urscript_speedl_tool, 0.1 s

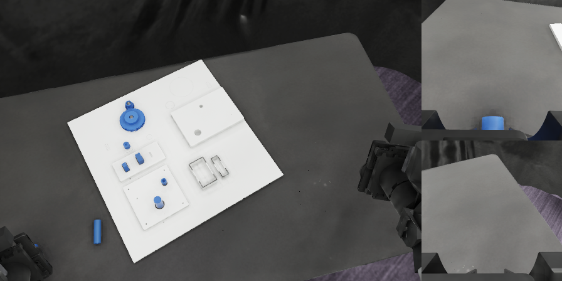R 322 650 229, 12 65 75, 99 -1 -15, 37. L -363 745 80, -38 62 69, 88 0 48, 44. Camera 780, 1 91 42, 100 -1 0

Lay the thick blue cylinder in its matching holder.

speedl(in_tool([0.000, 0.000, 0.000, 0.00, 0.00, 0.00]), a=5) # right
rq_move(126) # right
speedl(in_tool([0.005, 0.002, -0.002, -0.02, 0.04, -0.03]), a=5) # left
rq_move(99) # left
